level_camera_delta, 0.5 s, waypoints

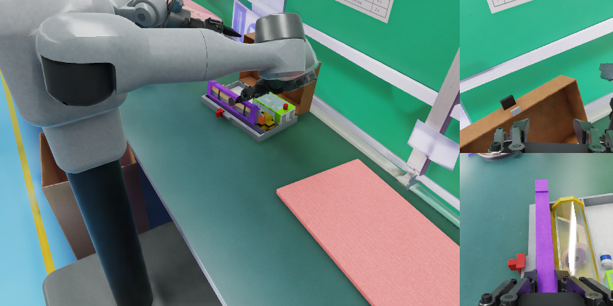R 34 713 1092, -54 70 46, 75 16 64, 20. L 30 509 1118, 91 38 19, 11 24 -96, 55. Camera 793, 0 66 76, 100 0 0

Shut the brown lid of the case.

R501500500501501501485 L588509581462454520499
